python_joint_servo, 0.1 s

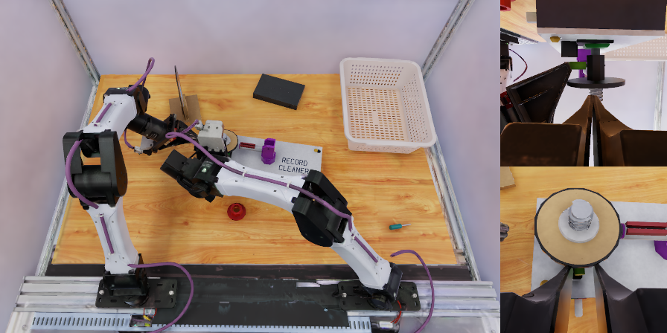R joints 65 133 115 -44 63 54, 346 101 131, 89 -19 -42, -16 -98 11, 21. L joints 2 118 92 -67 47 -85, 387 173 148, 0 -73 -68, 100 -1 1, 0. Camera -171 17 974, 50 1 -87, 1 -100 0
right.servo_j([1.128, 2.329, 2.001, -0.773, 1.094, 0.936])
right.gripper.move(0.021)
left.servo_j([0.040, 2.053, 1.606, -1.168, 0.819, -1.491])
left.gripper.move(0.000)

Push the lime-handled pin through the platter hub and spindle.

right.servo_j([1.148, 2.319, 1.978, -0.773, 1.087, 0.946])
right.gripper.move(0.022)
